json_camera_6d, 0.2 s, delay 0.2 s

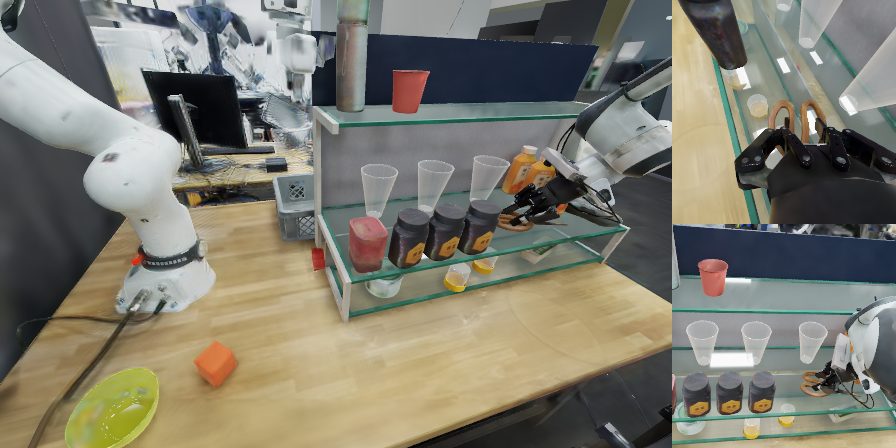R 510 -22 761, -65 52 56, 13 -64 75, 50. Camera 537, 3 -84 -55
{"arm": {"position": [0.510, -0.022, 0.761], "rotation": [-0.750, -0.563, -0.347, 0.134, -0.643, 0.754], "gripper": 0.050}}

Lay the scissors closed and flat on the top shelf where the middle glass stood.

{"arm": {"position": [0.511, -0.021, 0.759], "rotation": [-0.750, -0.563, -0.347, 0.134, -0.643, 0.754], "gripper": 0.007}}
